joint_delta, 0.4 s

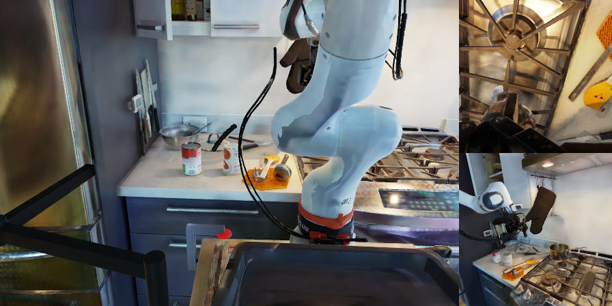R joints -3 -25 -3 -142 -9 133 -11, 474 -61 339, 25 -13 -96, -16 97 -17, 88. Camera -680 169 574, 93 6 -37, 7 -100 0

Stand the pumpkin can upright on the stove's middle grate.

R569606566516552564557500
